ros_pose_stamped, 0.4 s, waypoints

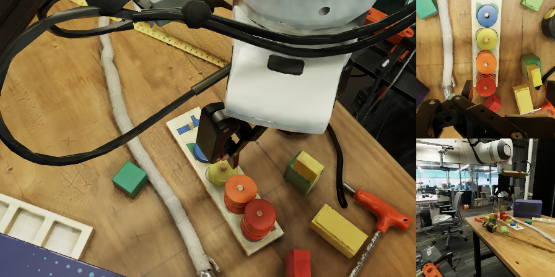R 570 114 148, 0 1 -100, -95 31 1, 81. Camera 777 203 560, -36 -29 -88, -66 75 2
pose: {position: {x: 0.5703, y: 0.1137, z: 0.1478}, orientation: {x: -0.587, y: 0.809, z: 0.004, w: 0.000}}
gripper: {position: 0.0814}

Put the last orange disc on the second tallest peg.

finished: true
